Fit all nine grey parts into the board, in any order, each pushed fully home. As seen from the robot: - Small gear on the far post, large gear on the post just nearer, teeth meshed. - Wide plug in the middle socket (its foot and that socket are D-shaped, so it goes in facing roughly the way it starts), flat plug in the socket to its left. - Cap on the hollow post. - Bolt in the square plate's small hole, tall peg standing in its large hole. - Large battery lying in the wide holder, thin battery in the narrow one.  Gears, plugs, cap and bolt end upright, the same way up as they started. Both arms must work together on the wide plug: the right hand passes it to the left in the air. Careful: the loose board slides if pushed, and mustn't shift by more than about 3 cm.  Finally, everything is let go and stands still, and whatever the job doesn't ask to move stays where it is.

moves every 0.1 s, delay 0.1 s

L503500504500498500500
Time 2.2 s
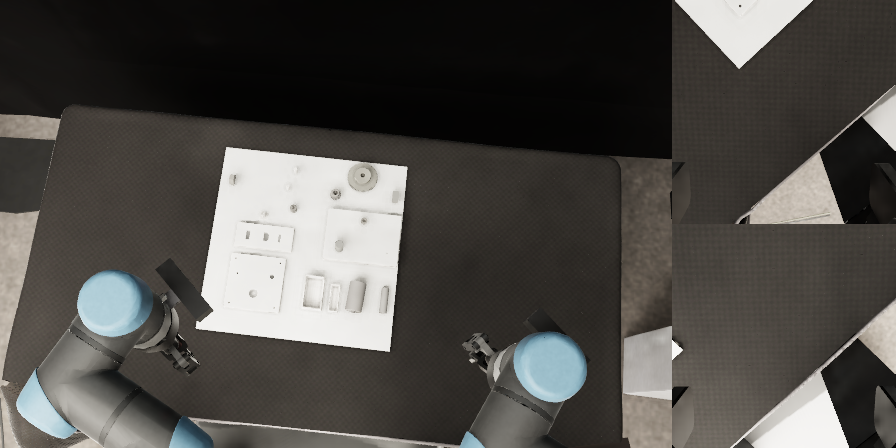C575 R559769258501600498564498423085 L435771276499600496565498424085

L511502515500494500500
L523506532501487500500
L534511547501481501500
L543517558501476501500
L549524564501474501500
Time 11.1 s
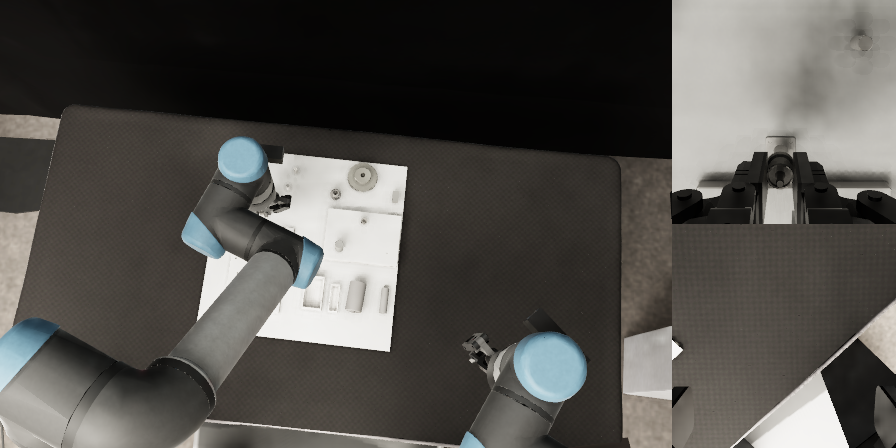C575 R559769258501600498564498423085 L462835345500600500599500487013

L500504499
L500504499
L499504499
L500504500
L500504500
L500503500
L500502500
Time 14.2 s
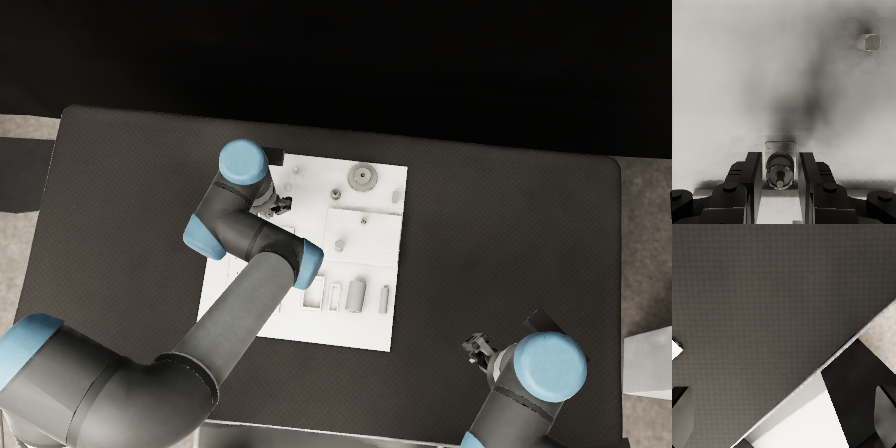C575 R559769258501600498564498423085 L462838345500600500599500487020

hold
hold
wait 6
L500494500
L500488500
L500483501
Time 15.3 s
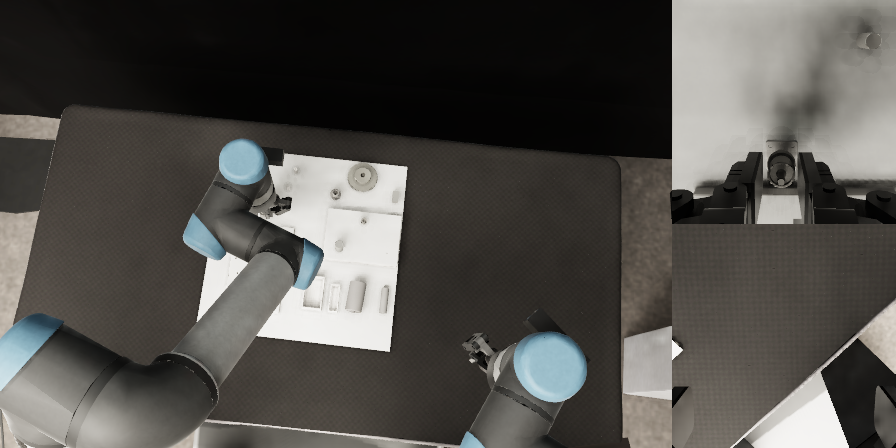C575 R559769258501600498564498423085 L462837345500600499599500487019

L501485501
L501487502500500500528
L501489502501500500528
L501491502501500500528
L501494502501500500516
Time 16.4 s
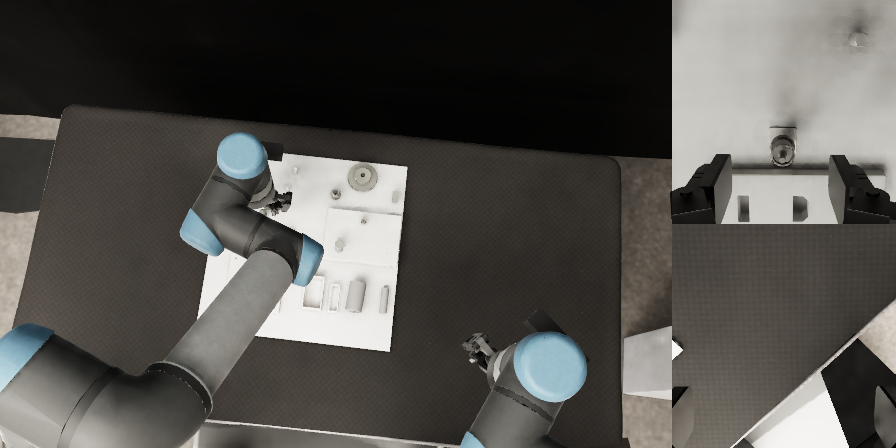C575 R559769258501600498564498423085 L462831345499600499599501487047

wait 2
L507500504
L525500515
L549500528
L572502537
L586504537
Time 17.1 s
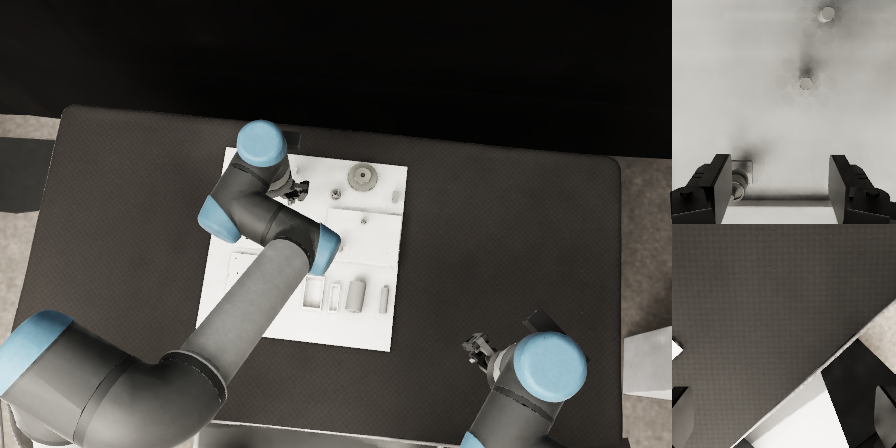C575 R559769258501600498564498423085 L474830352499600500599501487047

L591507533
L585509526
L571509518500500500500
L547508508
L522506502
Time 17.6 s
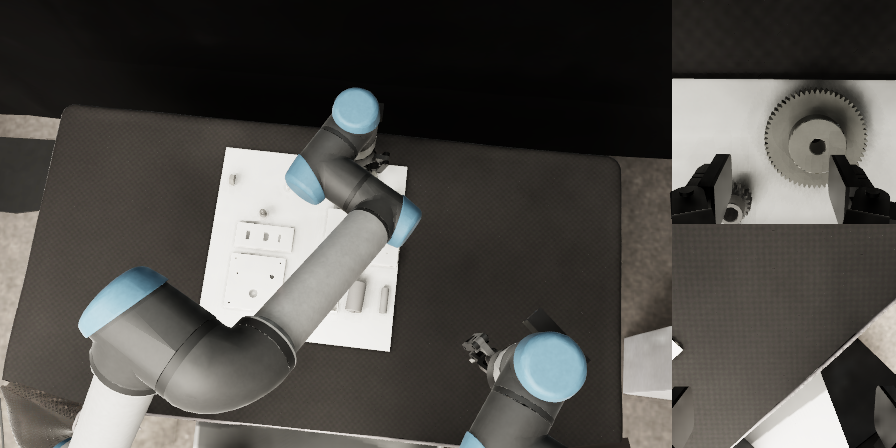C575 R559769258501600498564498423085 L510832364500600500599500487047

L505505499
L500504499
L500504499
L500504499
L500504499
L500503499
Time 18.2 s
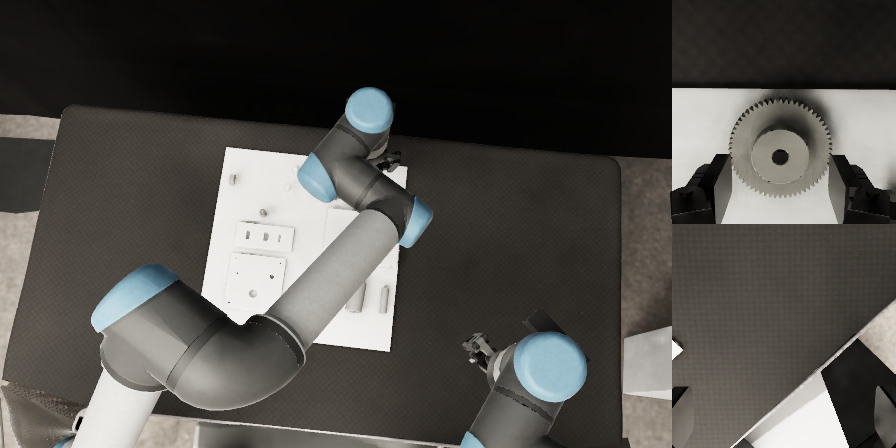C575 R559769258501600498564498423085 L513833365500600500599500487047

L500502500
hold
hold
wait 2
L500506500
L500518500
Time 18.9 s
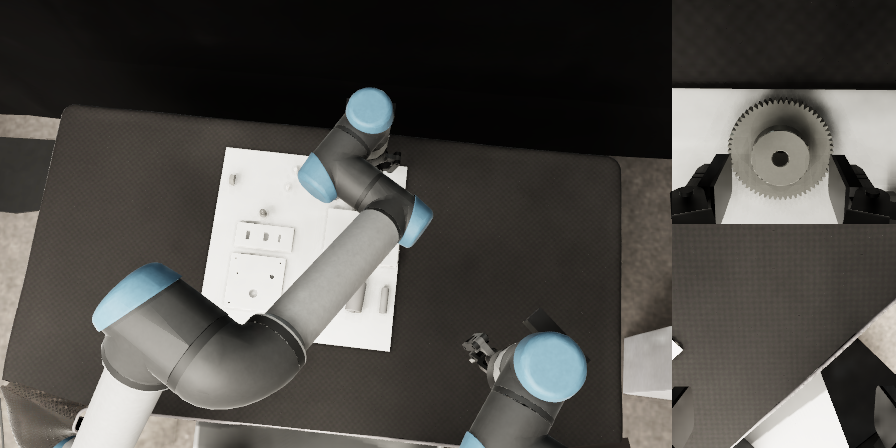C575 R559769258501600498564498423085 L513834365499600500599501487047

L500523500
L499516499
L499505499
hold
hold
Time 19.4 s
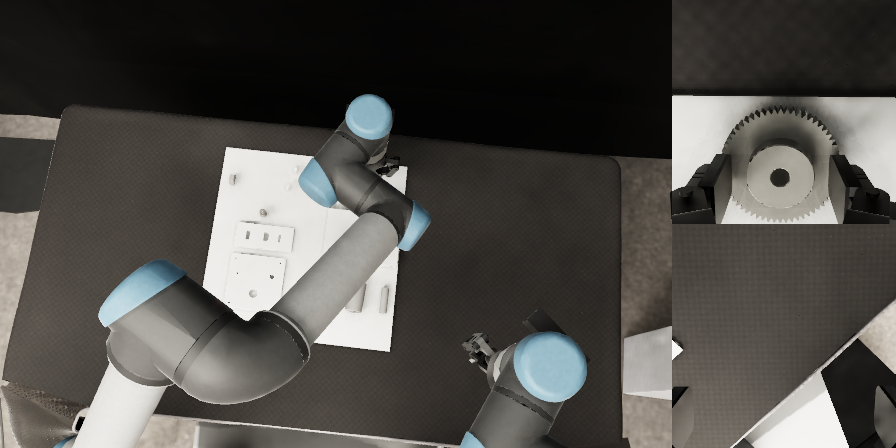C575 R559769258501600498564498423085 L513840365499600500599501487047

hold
L500500500500500500460
L500499500500500500460
L500499500500500500460
L500500500500500500467
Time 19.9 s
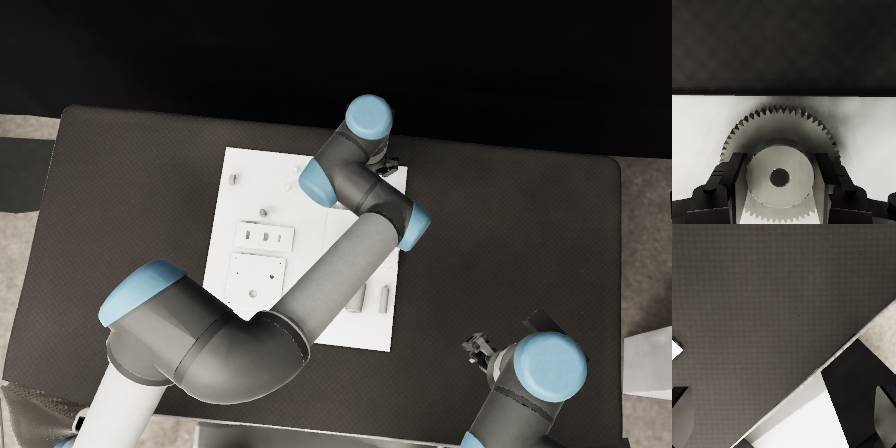C575 R559769258501600498564498423085 L513840365499600500599501487032

L500500500500500500469
L500499500500500499469
L500500500500500500469
hold
hold
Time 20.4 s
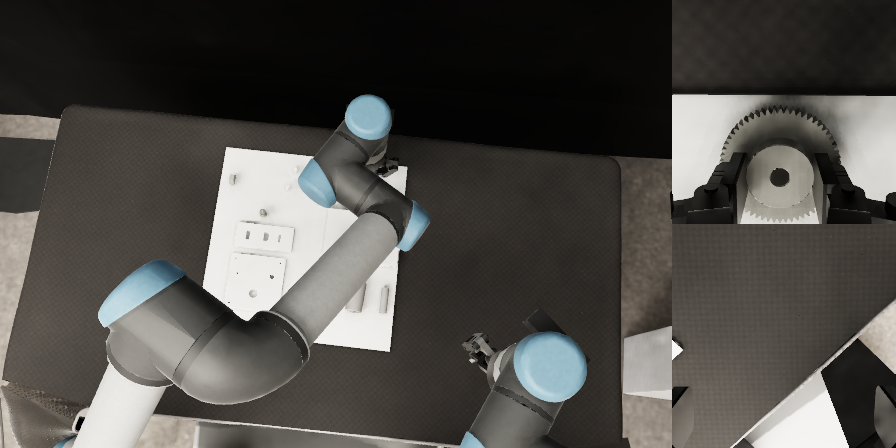C575 R559769258501600498564498423085 L513840364500600500599500487031

hold
hold
L500491501
L500474501
L500467501
L500477501
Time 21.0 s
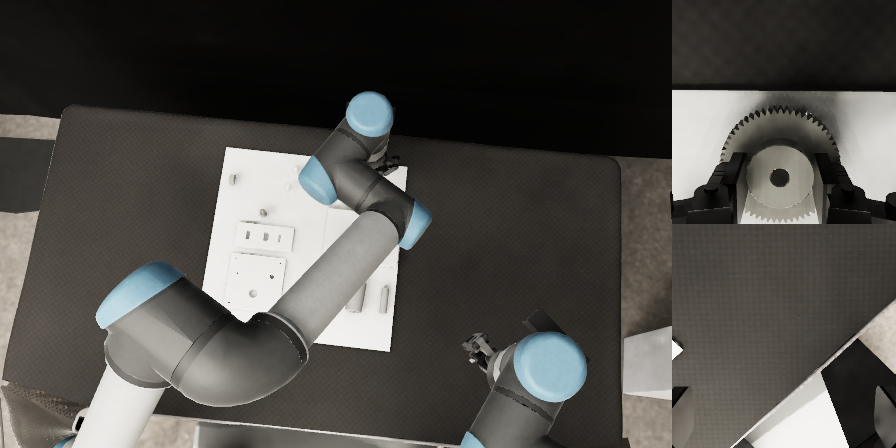C575 R559769258501600498564498423085 L513835364499600499599501487031

L500491501
L500496501
L500496501
L500497501
hold
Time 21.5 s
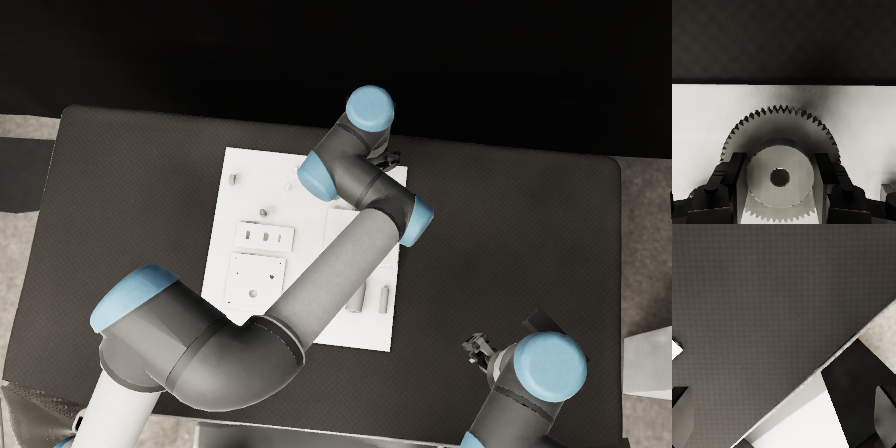C575 R559769258501600498564498423085 L513831364499600499599501487031

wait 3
L488500500
L460502499
L425503495
L404505488
L407505483
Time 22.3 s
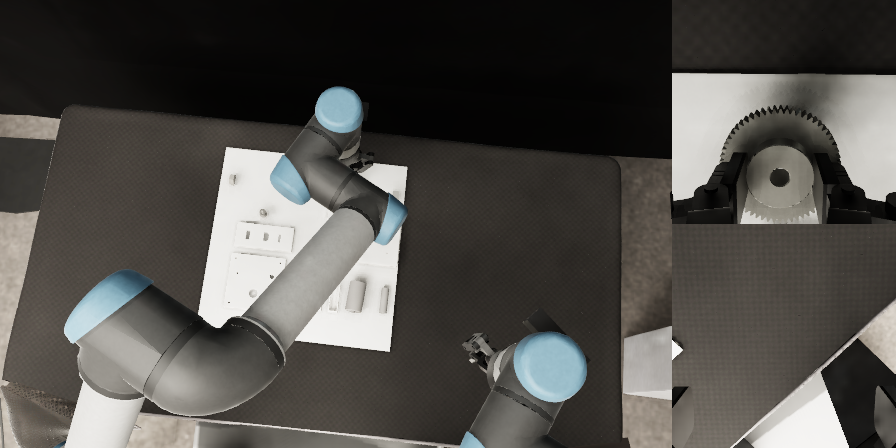C575 R559769258501600498564498423085 L496832364499600500599501487031

L434504485
L468503491
L491502497
L499502499
L499502499
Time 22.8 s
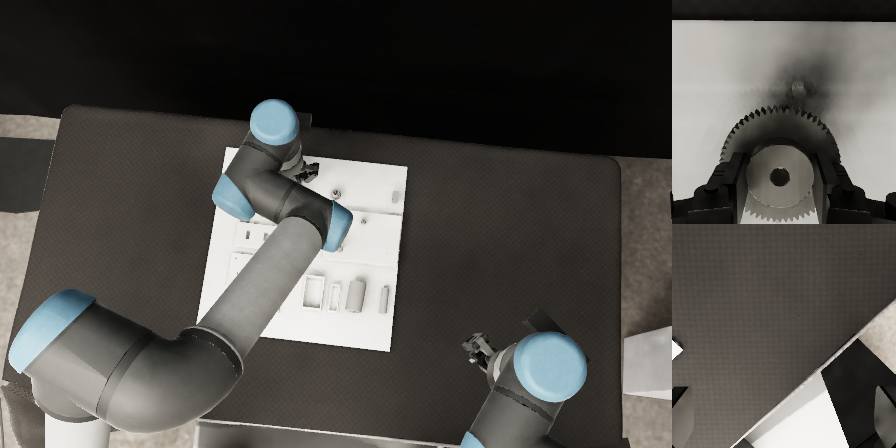C575 R559769258501600498564498423085 L475832360500600500599500487031

L499502499
L500502499
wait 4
L500502499
L500503499
L500504499
L500503499
L500503499
L500504499
L500504500
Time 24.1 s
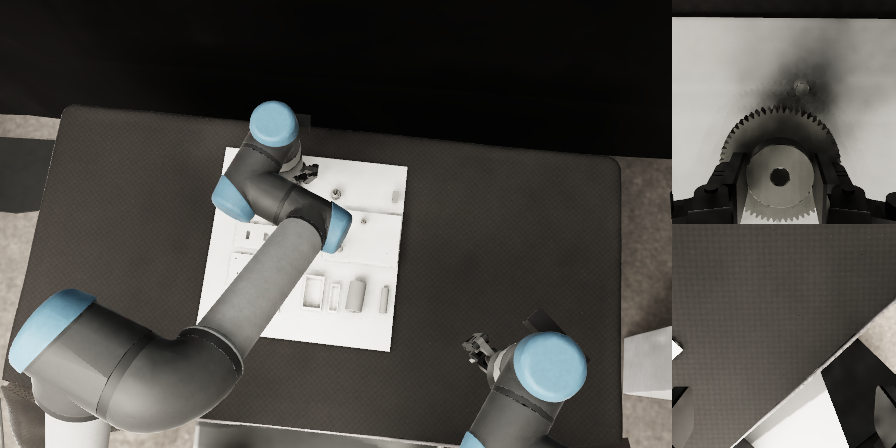C575 R559769258501600498564498423085 L475833359499600500599500487031

L500504500
L500503500
L500503500
L500503500
L500503500
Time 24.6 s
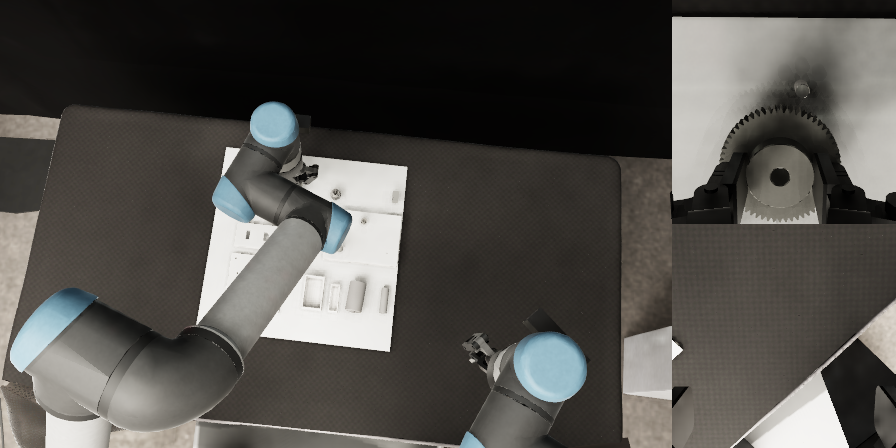C575 R559769258501600498564498423085 L475834359499600500599501487031

L500502500
hold
L500502499
hold
hold
L500501500
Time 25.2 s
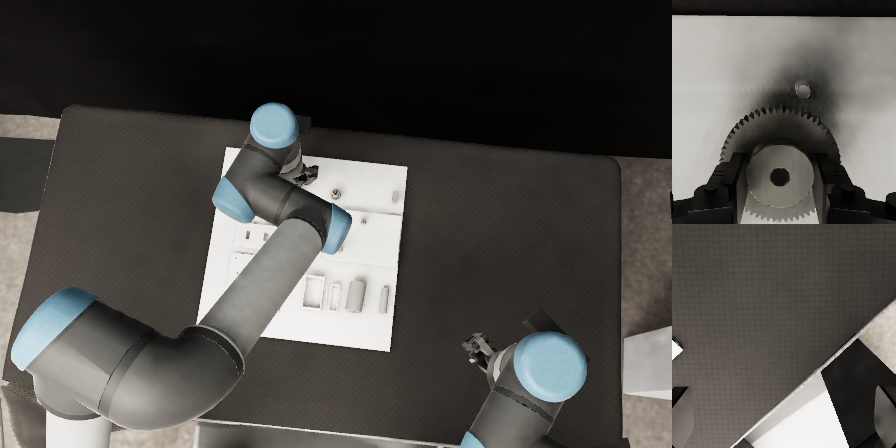C575 R559769258501600498564498423085 L475835359499600500599501487031

L500502500
hold
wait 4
L500501500
L500503500
L500504500
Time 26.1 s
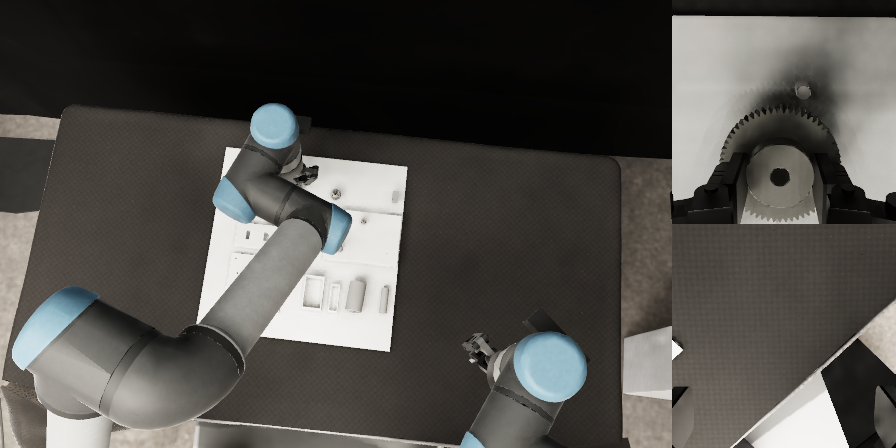C575 R559769258501600498564498423085 L475835359499600500599501487031

L500504500
L500503500
L500503500
L500503500
L500503499
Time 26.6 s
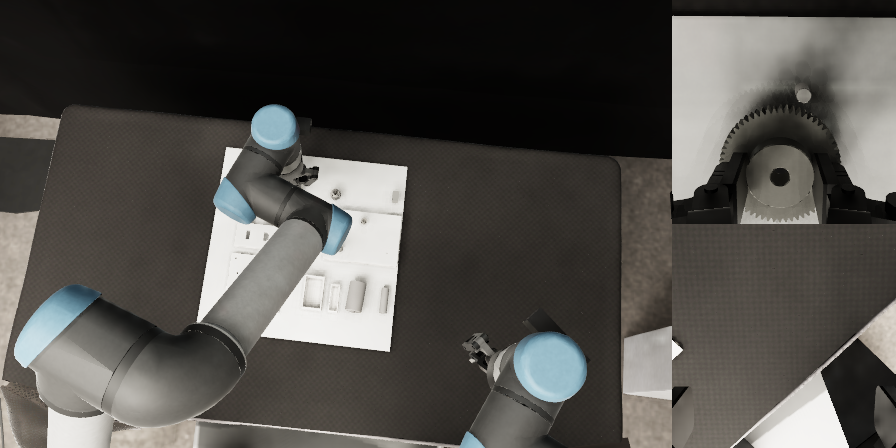C575 R559769258501600498564498423085 L475837359499600500599501487031

L500503499
L500503500
L500503500
L500502500
L500502500
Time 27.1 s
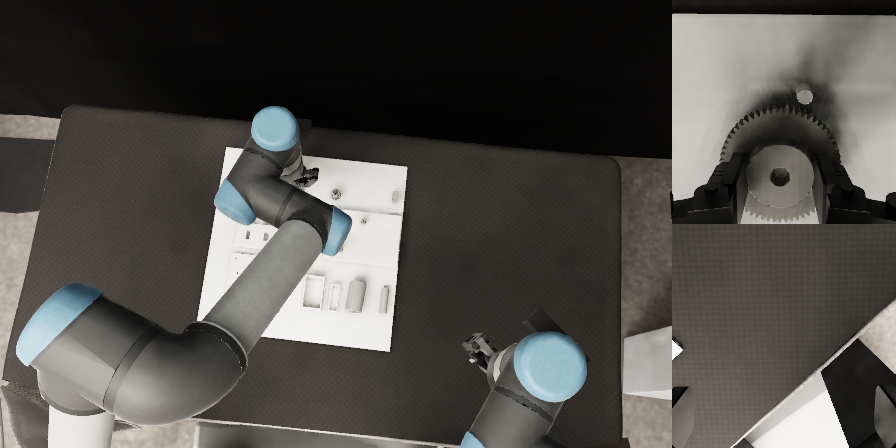C575 R559769258501600498564498423085 L475838359499600500599501487031

L500502500
L501502500
L501502500
hold
L500501500
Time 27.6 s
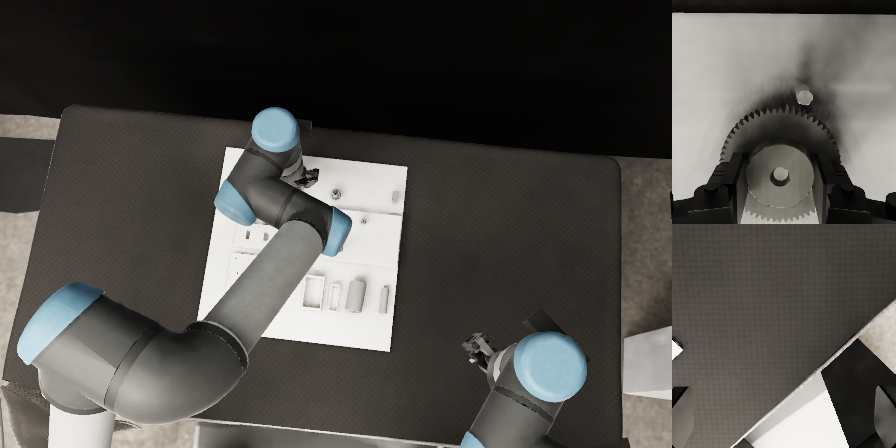C575 R559769258501600498564498423085 L475839359499600500599501487031

hold
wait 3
L500500500500500500514
L500500500500500500508
L500500500500500500508
hold
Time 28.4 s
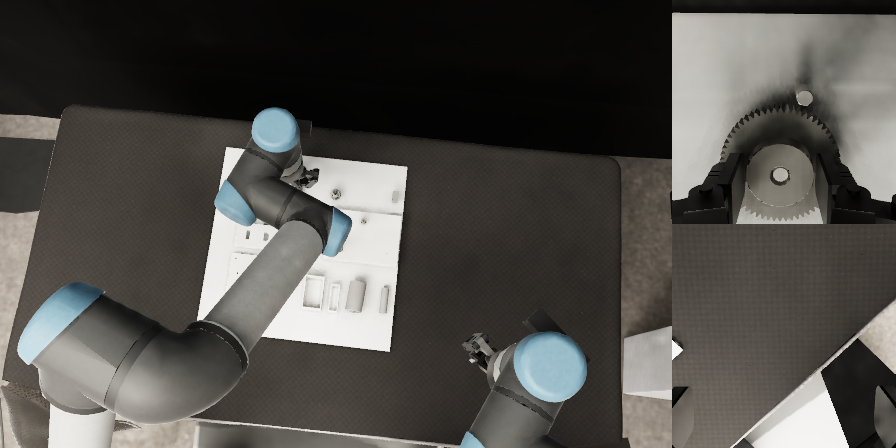C575 R559769258501600498564498423085 L475839359499600500599501487038

hold
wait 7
L500494500
L500488500
L500489501
L501489502501500499490
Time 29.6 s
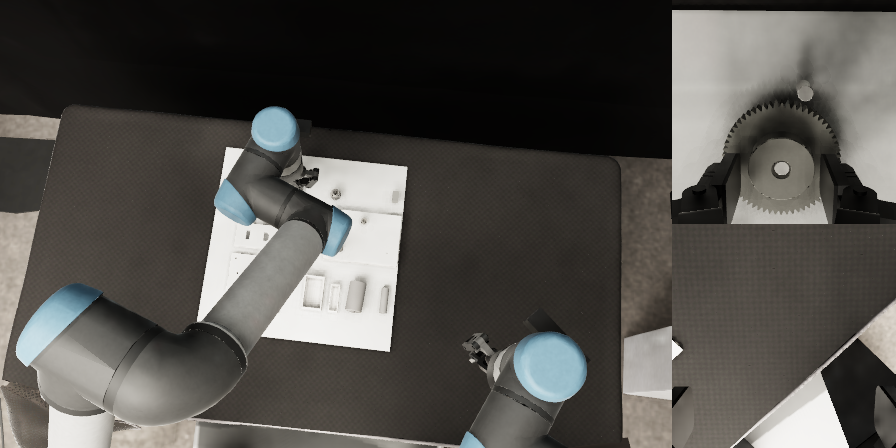C575 R559769258501600498564498423085 L475838359499600499599501487039

L501489502501500499490
L501490502501500500490
L500494501
L500495502
L501495501
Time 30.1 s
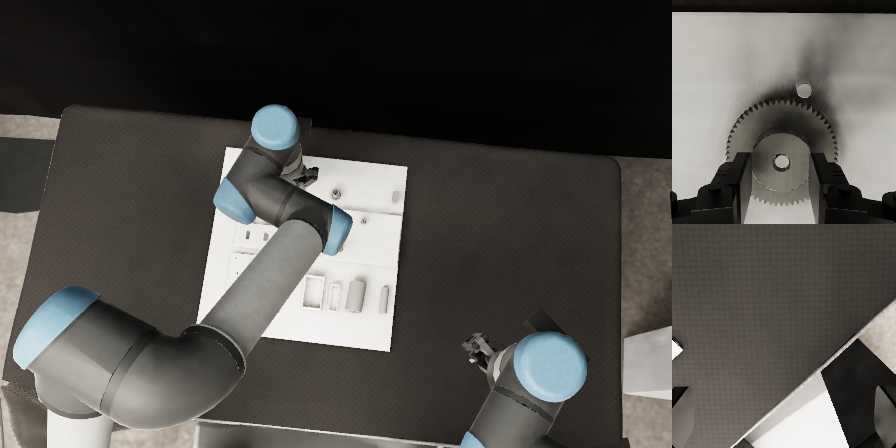C575 R559769258501600498564498423085 L475836359499600500599501487029

L501495502
L501495502
L500497501
L500498500
hold
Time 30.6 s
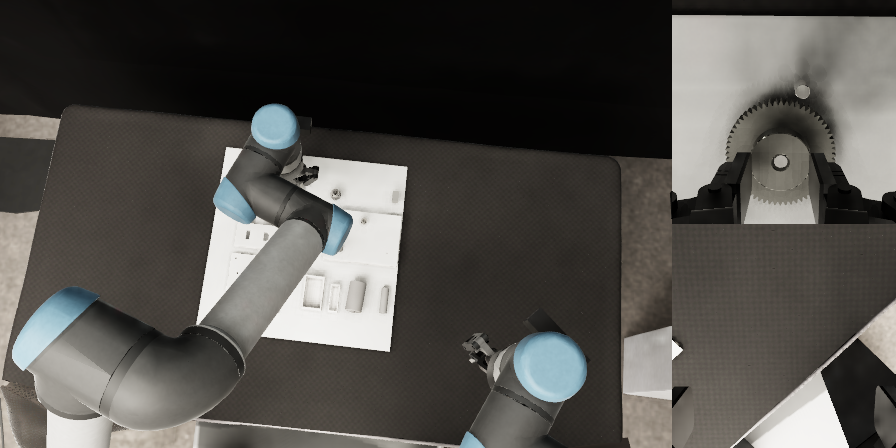C575 R559769258501600498564498423085 L475835359499600500599501487029

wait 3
L525498498
L572495491
L591494486
L561498488
L519501495
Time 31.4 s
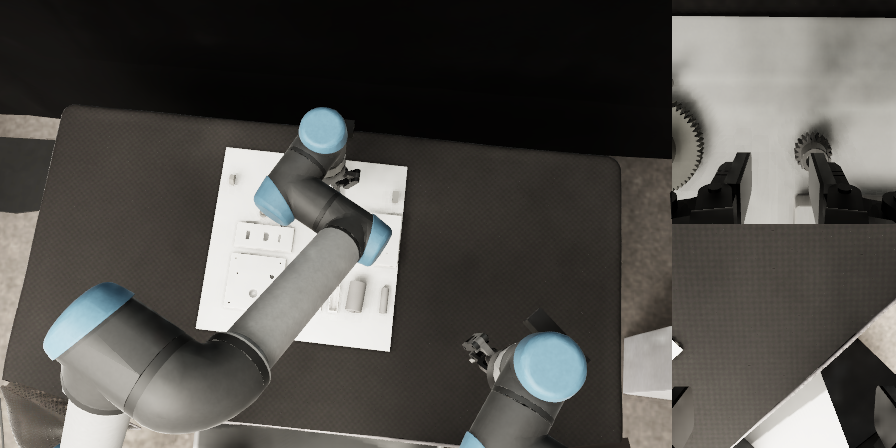C575 R559769258501600498564498423085 L497833356499600500599501487029

L501503499
L500503500
L500503500
L501503500
L500502500
L500502500
hold
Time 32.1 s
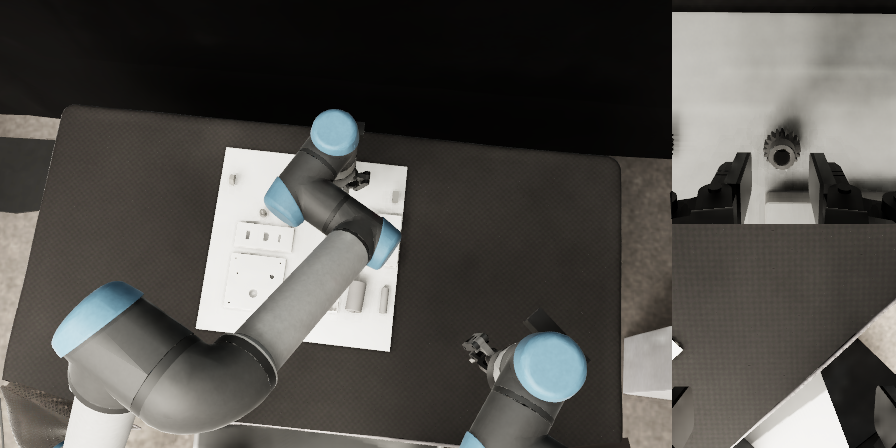C575 R559769258501600498564498423085 L499833355499600500599501487029

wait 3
L500506500
L500518500
L500523500
L500516499
L500505499
hold
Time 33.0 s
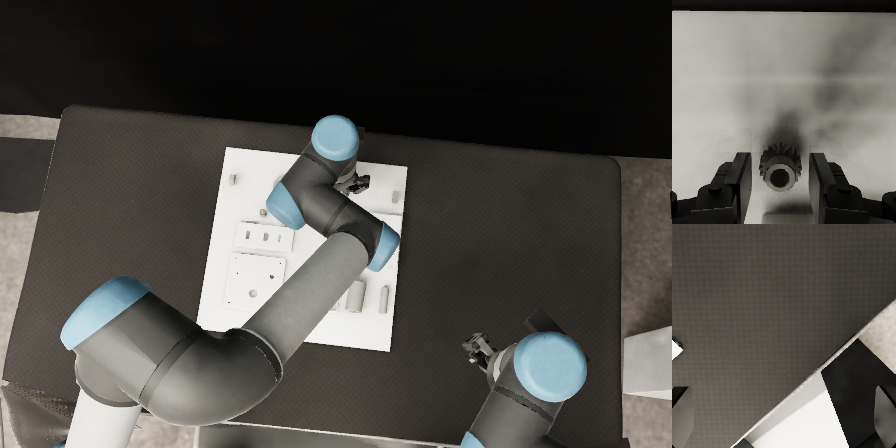C575 R559769258501600498564498423085 L499839356499600500599501487029

hold
hold
L500501499500500499471
L500501499500500499471
L500500500500500500471
L499499500500500500485
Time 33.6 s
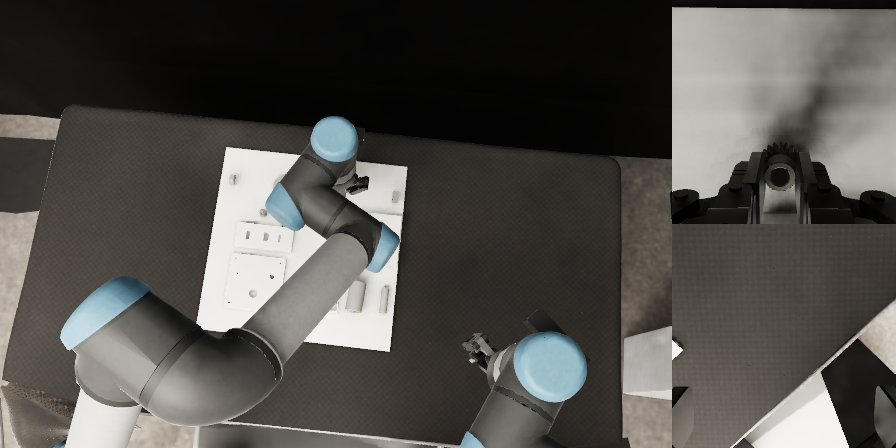C575 R559769258501600498564498423085 L499839355500600500599500487015

L499499500500500500485
L500500500500500499485
hold
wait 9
L500491500
L500474500
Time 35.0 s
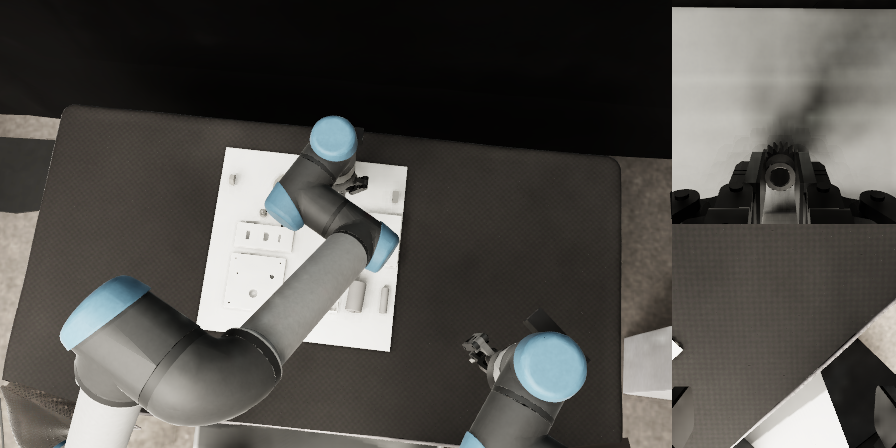C575 R559769258501600498564498423085 L499839355500600500599500487015

L500467500
L501477501
L501492501
L501498501
hold
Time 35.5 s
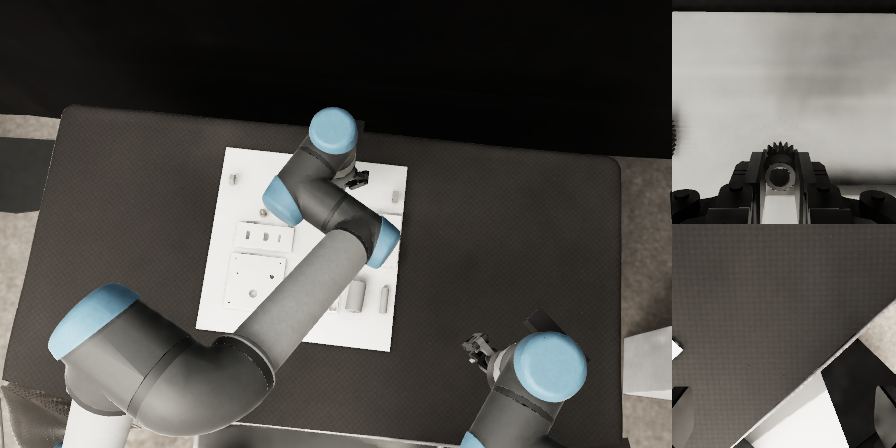C575 R559769258501600498564498423085 L499831355500600500599500487015

hold
L480501515
L440505540500502500490
L423507549
L448506531
L484504508
L500503499
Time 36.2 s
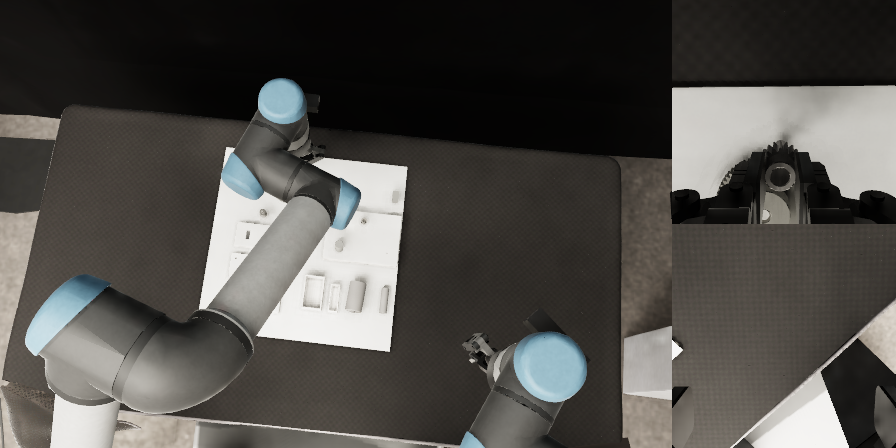C575 R559769258501600498564498423085 L479832369500600500599500485015

L500503499
L500503499
L500503499
L500503499
L500502499
L500502499
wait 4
L501502500
L501502500
L500503500
L500502500
L500503500
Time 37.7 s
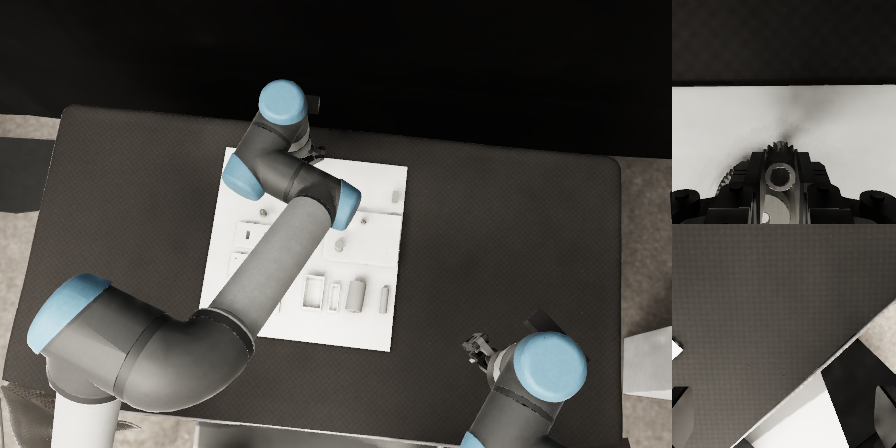C575 R559769258501600498564498423085 L479833369500600500599500485015

L500502500
L500502500
L500502500
hold
hold
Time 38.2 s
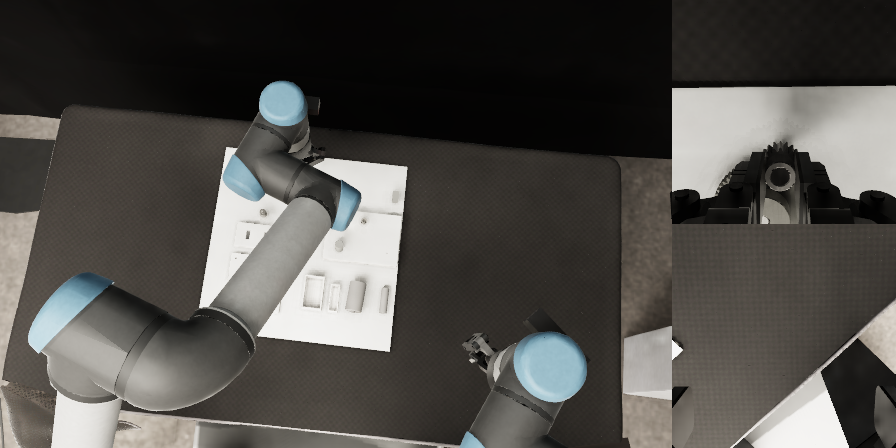C575 R559769258501600498564498423085 L479834369500600500599500485015

L500501500
hold
hold
L500501500
hold
hold
L500501500
hold
L500502500
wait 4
L500501500
L500502500
L500503500
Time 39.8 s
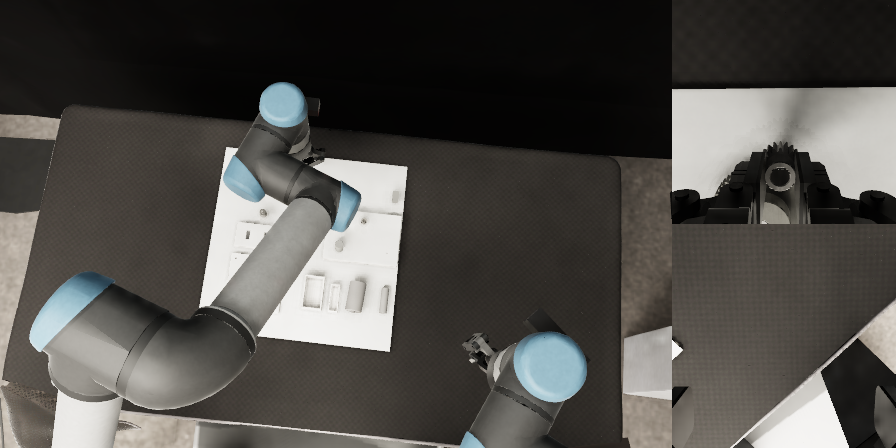C575 R559769258501600498564498423085 L479835369500600500599500485015

L500504500
L500503500
L500503500
L500502500
L500503500
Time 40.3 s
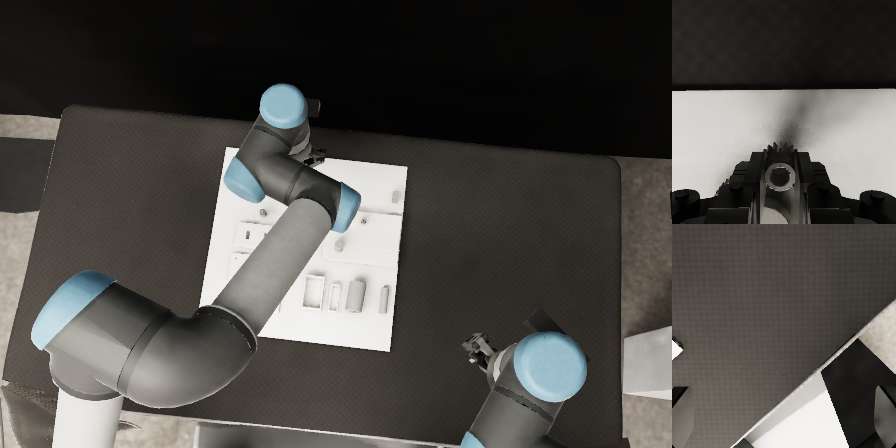C575 R559769258501600498564498423085 L479837369500600500599500485015

L500503500
L500503500
L500503500
L500503500
L500503500
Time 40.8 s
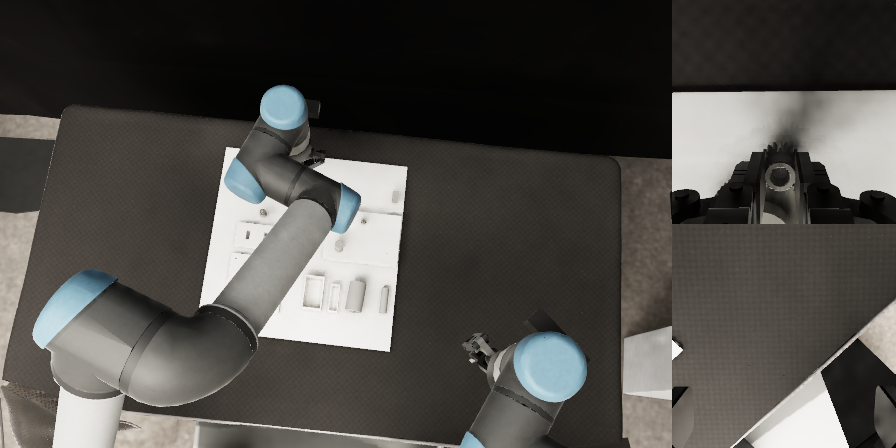C575 R559769258501600498564498423085 L479838369500600500599500485015

L500502500
L500502500
L500502500
L500502500
hold
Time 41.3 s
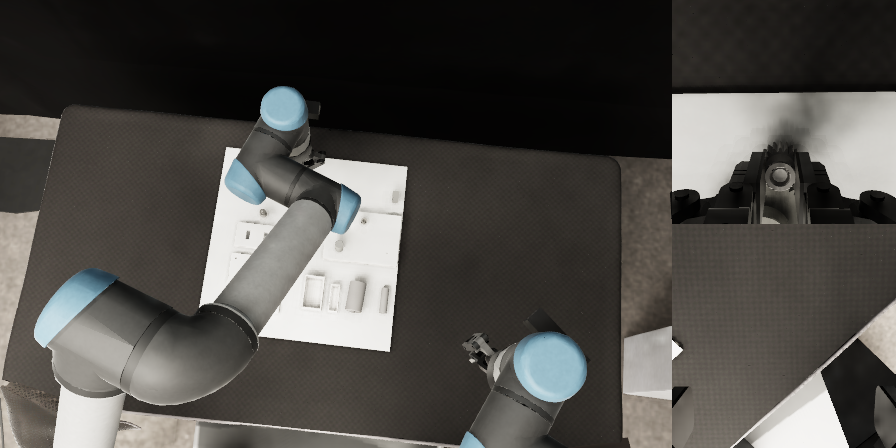C575 R559769258501600498564498423085 L479839369500600500599500485015

hold
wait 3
L500500500500500500514
L500500500500500500507
L500500500500500500507
hold
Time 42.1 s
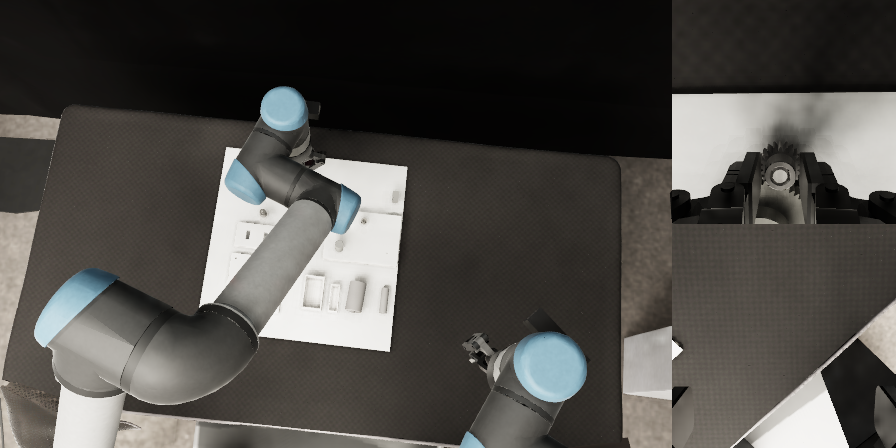C575 R559769258501600498564498423085 L479839369500600500599500485021

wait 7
L500494500
L500488500
L500488500
L500488501
L501488502
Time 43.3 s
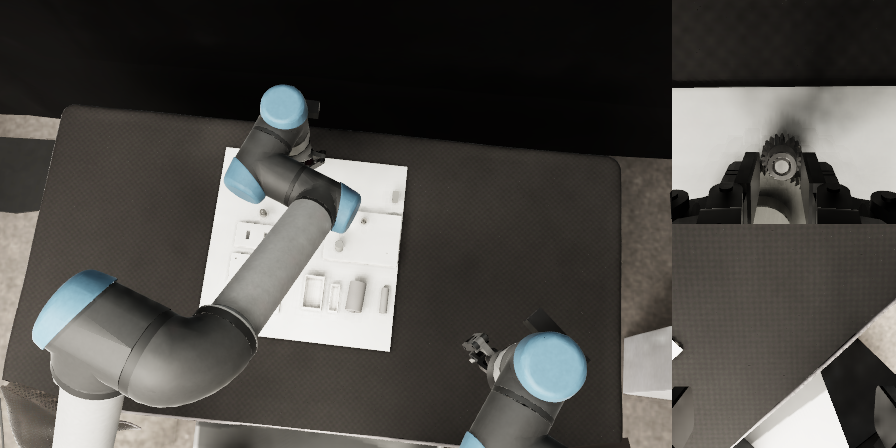C575 R559769258501600498564498423085 L479837368500600499599500485021

L501489502
L501492502
L501494502
L501494502
L501494502
L501494502
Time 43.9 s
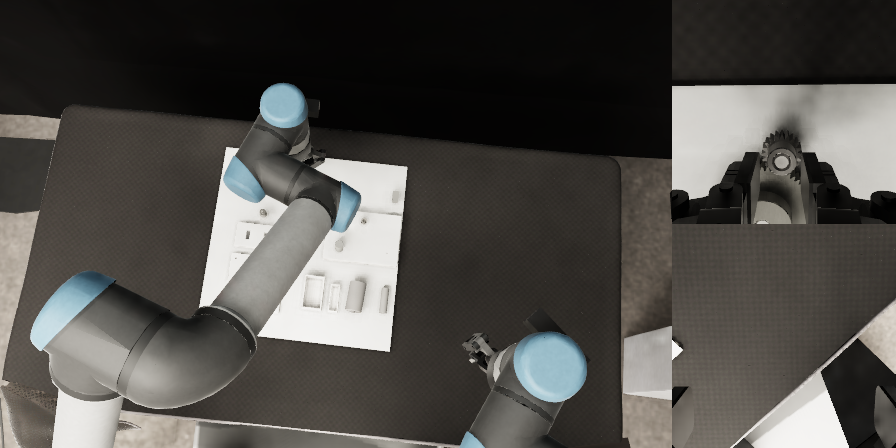C575 R559769258501600498564498423085 L479836368500600499599500485021

L500495501
L500497501
L500498501
hold
hold
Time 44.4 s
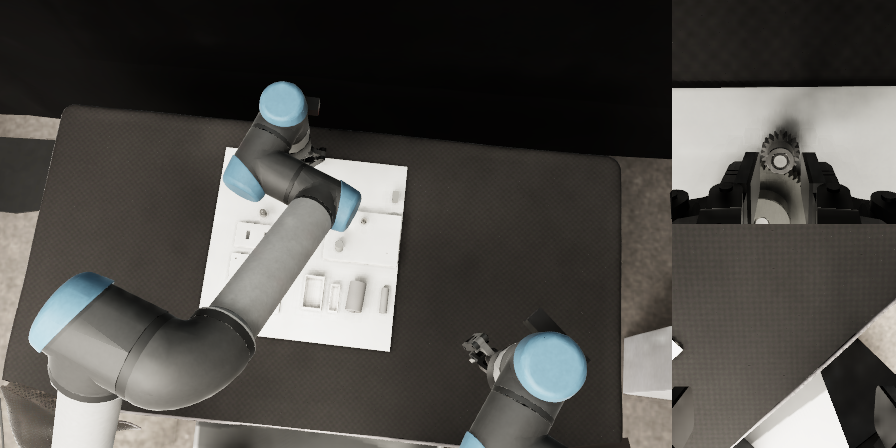C575 R559769258501600498564498423085 L479834369500600500599500485021

hold
L479499499500501500500
L434496494500504500500
L395494486500506500500
L402494483500505500500
L447497489
L485499496
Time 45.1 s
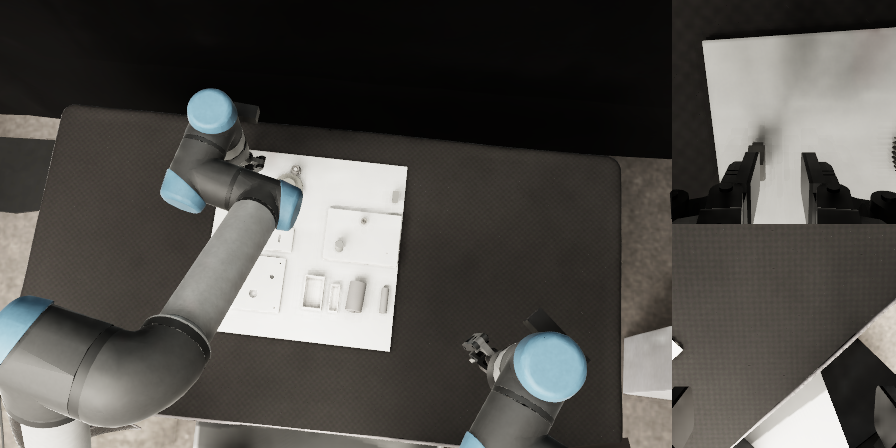C575 R559769258501600498564498423085 L448833365500600500598500480021

hold
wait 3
L499508499
L499519499500498500500
L499525499
L499518499
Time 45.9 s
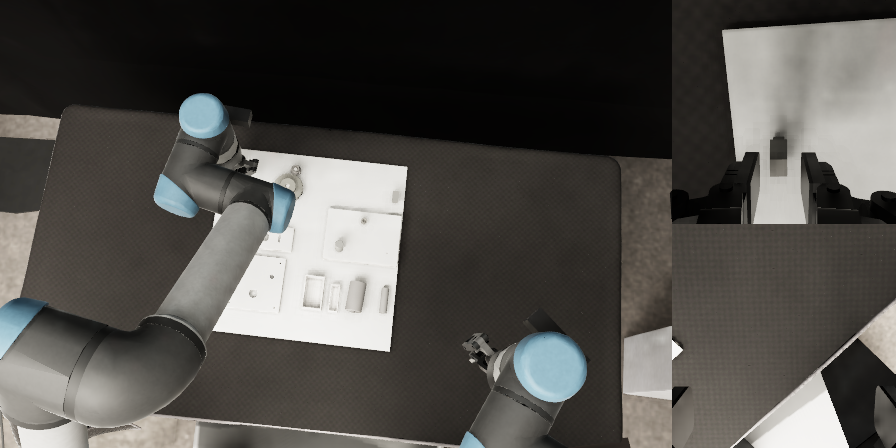C575 R559769258501600498564498423085 L447834364500600500598500480021

L499508499
L499503499
L499503499
L499503499
L499503499
L499503499
L499502499
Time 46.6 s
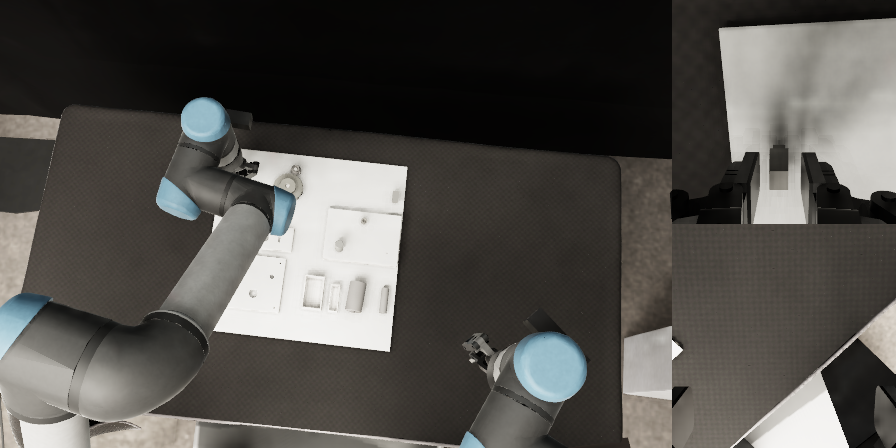C575 R559769258501600498564498423085 L446838364500600500598500481021

hold
hold
hold
L500501500500499500478
L500501500500499500478
L500500500500500500479
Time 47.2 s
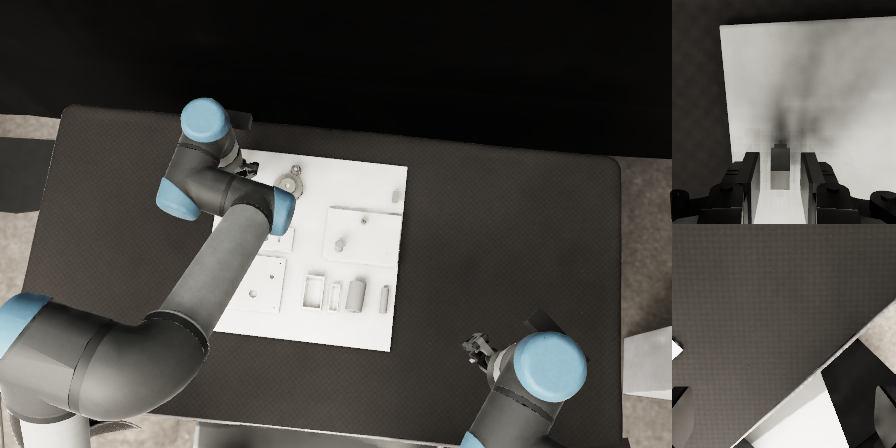C575 R559769258501600498564498423085 L446839364500600500598500482015

L500500500500500500491
L500500500500500500491
L500500500500500500491
hold
hold
